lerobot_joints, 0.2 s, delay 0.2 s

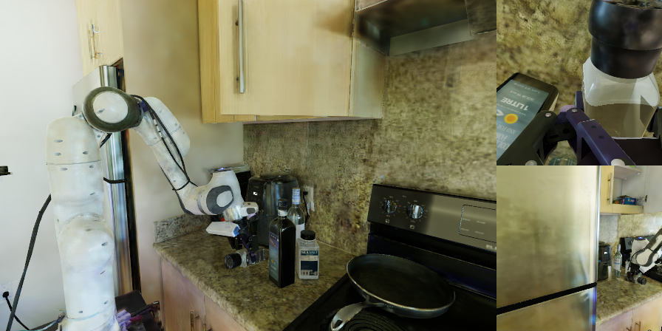R joints 2 -1 -8 -148 -22 159 2, 492 -54 70, 19 -15 -97, -15 97 -18, 55. Camera -38 -734 546, 61 78 -14, 78 -62 -1
{"j1.pos": 2.4, "j2.pos": -0.8, "j3.pos": -8.3, "j4.pos": -148.1, "j5.pos": -21.7, "j6.pos": 159.1, "j7.pos": 2.5, "grip.pos": 63}

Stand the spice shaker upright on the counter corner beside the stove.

{"j1.pos": 3.4, "j2.pos": -3.0, "j3.pos": -7.4, "j4.pos": -144.7, "j5.pos": -33.5, "j6.pos": 144.4, "j7.pos": -6.0, "grip.pos": 17}
